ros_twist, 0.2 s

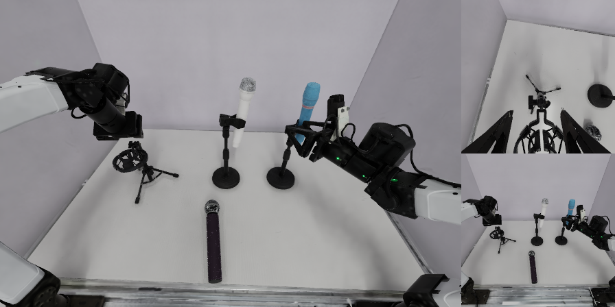R 344 -172 309, 78 62 4, -62 77 14, 73. L 393 321 237, 53 9 -84, 16 -99 0, 71. Camera -90 6 592, 76 0 -65, 2 -100 1

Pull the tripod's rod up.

right_twist: {linear: {x: 0.000, y: 0.000, z: 0.000}, angular: {x: 0.00, y: 0.00, z: 0.00}}
right_gripper: {position: 0.072}
left_twist: {linear: {x: 0.023, y: -0.002, z: -0.065}, angular: {x: -0.01, y: -0.02, z: 0.06}}
left_gripper: {position: 0.062}
